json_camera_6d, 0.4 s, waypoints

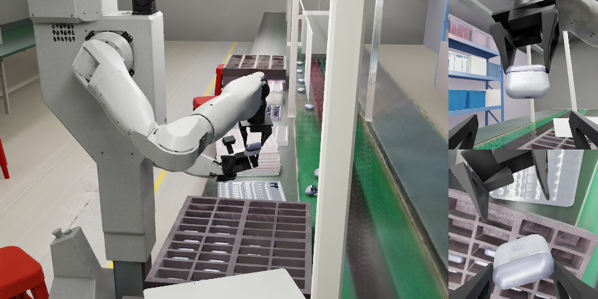R 98 -21 1784, -5 83 56, 99 -4 14, 55. L 75 24 1865, 35 -30 -89, -89 20 -42, 84. Camera 877, 0 -94 -34
{"right": {"position": [0.098, -0.021, 1.784], "rotation": [-0.141, -0.556, 0.819, 0.989, -0.041, 0.143], "gripper": 0.055}, "left": {"position": [0.075, 0.024, 1.865], "rotation": [-0.304, -0.933, 0.194, -0.885, 0.201, -0.420], "gripper": 0.084}}

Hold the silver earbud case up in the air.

{"right": {"position": [0.098, -0.021, 1.783], "rotation": [-0.125, -0.557, 0.821, 0.991, -0.028, 0.131], "gripper": 0.051}, "left": {"position": [0.081, 0.015, 1.842], "rotation": [-0.283, -0.950, 0.133, -0.881, 0.203, -0.427], "gripper": 0.076}}
